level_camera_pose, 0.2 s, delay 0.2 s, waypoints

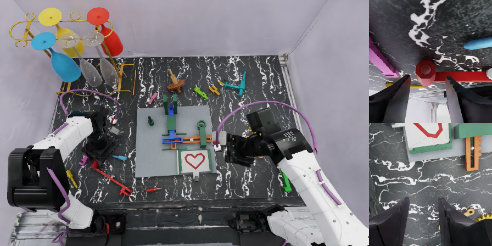R 172 675 148, -52 85 4, 8 0 100, 38. L -342 810 156, -14 97 -22, 87 1 -50, 46. Camera 839, 1 93 37, 100 -1 0
R543669287448585504508500600038 L414703289486597478587501450046

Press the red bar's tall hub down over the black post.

R543669287448585504508499600039 L414704290486597479586501450046
